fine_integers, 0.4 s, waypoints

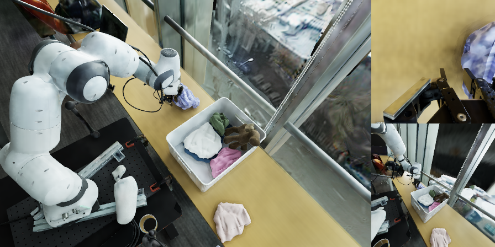R 578 229 77, 0 -1 -100, 97 23 0, 33. Camera 282 -406 1033, 26 44 -86, 86 -51 0
57838,22889,7728,19383,24617,-109,3254

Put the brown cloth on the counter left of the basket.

57984,21338,19010,19468,24658,-103,3195
